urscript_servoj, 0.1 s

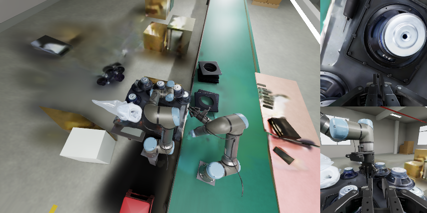R joints -55 -124 -130 73 120 -1, 475 53 249, 44 90 0, 90 -44 0, 23. L joints -74 -102 -109 -58 88 168, 547 286 132, 0 -2 -100, -46 89 -2, 7. Camera -263 91 1304, 51 19 -84, 37 -93 1
servoj([-0.9552, -2.1689, -2.2723, 1.2690, 2.0875, -0.0193]) # right
rq_move(187) # right
servoj([-1.2999, -1.7825, -1.8977, -1.0125, 1.5428, 2.9362]) # left
rq_move(235) # left

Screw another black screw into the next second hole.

rq_move(185) # right
servoj([-1.2878, -1.7928, -1.9155, -0.9806, 1.5583, 3.0382]) # left
rq_move(254) # left
